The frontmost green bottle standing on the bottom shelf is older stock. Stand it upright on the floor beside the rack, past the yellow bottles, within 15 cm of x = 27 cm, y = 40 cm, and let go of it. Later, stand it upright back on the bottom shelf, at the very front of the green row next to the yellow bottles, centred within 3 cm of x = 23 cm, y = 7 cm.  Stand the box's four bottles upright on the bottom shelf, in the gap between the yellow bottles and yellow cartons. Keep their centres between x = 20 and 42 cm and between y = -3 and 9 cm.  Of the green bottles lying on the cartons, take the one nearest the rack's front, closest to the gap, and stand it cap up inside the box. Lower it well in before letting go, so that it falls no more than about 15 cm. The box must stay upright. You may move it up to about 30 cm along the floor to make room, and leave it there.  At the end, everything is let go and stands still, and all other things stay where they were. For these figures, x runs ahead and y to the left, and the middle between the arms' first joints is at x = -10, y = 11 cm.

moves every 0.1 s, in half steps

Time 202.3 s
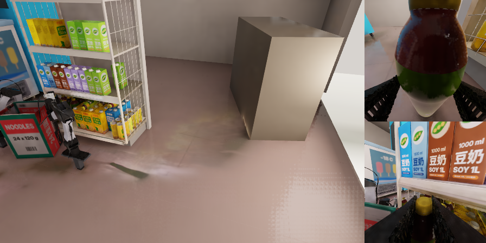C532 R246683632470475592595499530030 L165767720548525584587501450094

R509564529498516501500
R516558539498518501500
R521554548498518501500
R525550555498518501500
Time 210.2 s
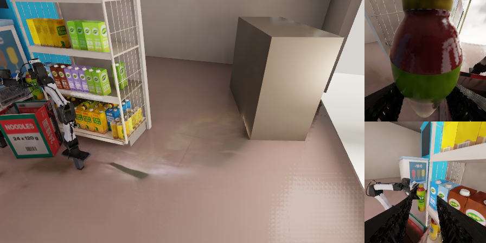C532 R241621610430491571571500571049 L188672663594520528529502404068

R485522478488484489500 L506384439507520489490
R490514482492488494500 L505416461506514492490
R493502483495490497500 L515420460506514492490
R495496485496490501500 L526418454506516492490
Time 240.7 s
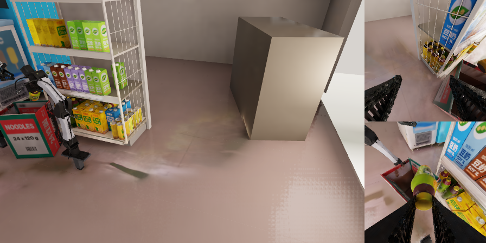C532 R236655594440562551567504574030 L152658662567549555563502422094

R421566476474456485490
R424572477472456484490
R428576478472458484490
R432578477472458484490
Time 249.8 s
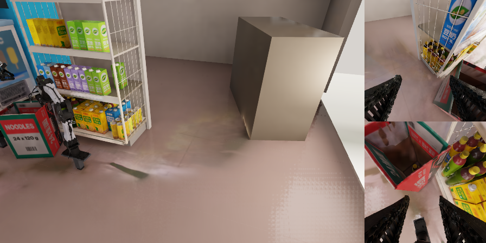C532 R247684596449581530559507581060 L152658662567549555563502422094

R522466518520516517500
R522466516520516517500
R522466516520516517500
R518466517519514515500
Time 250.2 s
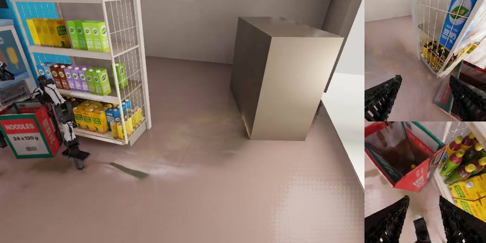C532 R250683596448579532561507579060 L152658662567549555563502422094

R512466519519512515500
R508470519517512514500
R505470517517510514500
R505470517517510514500
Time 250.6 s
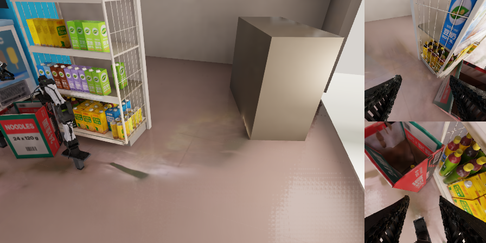C532 R250683596448579533562507578060 L152658662567549555563502422094

R505470517519510513500
R505472515516508512500
R500476513514506510500
R495486512508504506500
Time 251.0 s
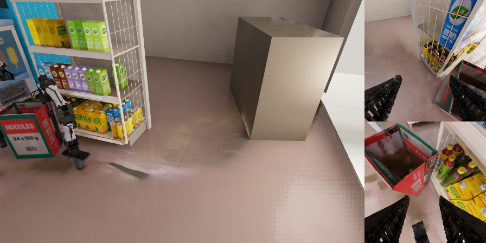C532 R251680598446574540564505576060 L152658662567549555563502422094

R495496510
R495500506
R496502501
R498504499
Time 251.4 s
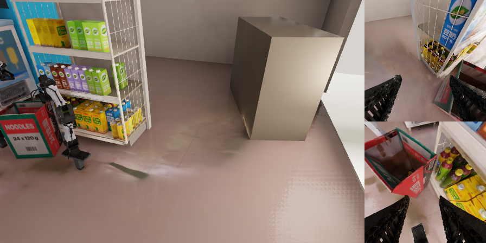C532 R251679599446573542565505576060 L152658662567549555563502422094

R498504499
R498504499
R498504499
R500504500
R500504500
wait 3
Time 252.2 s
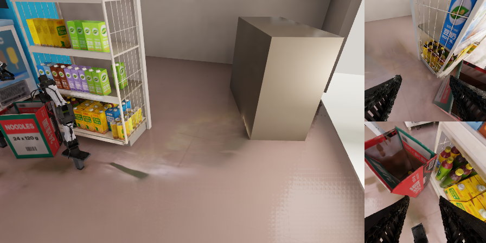C532 R251679599446573542565505576060 L152658662567549555563502422094

hold
hold
hold
hold
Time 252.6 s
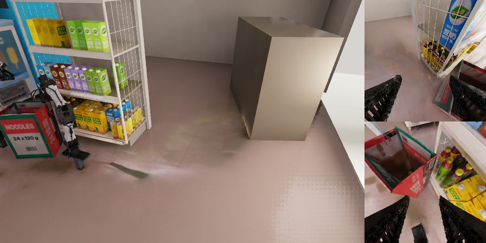C532 R251679599446573542565505576060 L152658662567549555563502422094

hold
hold
hold
hold
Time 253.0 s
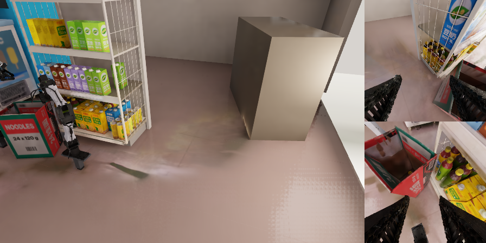C532 R251679599446573542565505576060 L152658662567549555563502422094

done
